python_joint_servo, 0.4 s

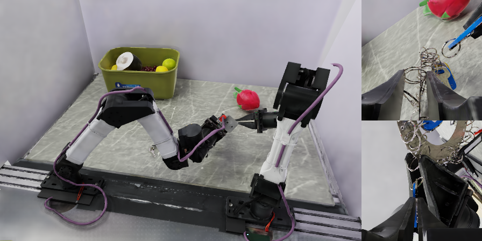R joints -18 98 53 -50 -69 28, 271 -221 142, 25 90 -37, -60 -15 -79, 3. L joints -76 132 65 80 -53 41, 271 -147 128, 92 -38 13, -26 -82 -52, 23. Camera -452 -143 705, 77 14 -62, 17 -98 0
right.servo_j([-0.317, 1.708, 0.932, -0.869, -1.199, 0.489])
right.gripper.move(0.003)
left.servo_j([-1.318, 2.312, 1.131, 1.391, -0.919, 0.723])
left.gripper.move(0.023)

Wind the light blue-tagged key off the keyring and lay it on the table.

right.servo_j([-0.296, 1.707, 0.933, -0.881, -1.196, 0.497])
right.gripper.move(0.000)
left.servo_j([-1.326, 2.310, 1.133, 1.382, -0.873, 0.735])
left.gripper.move(0.012)
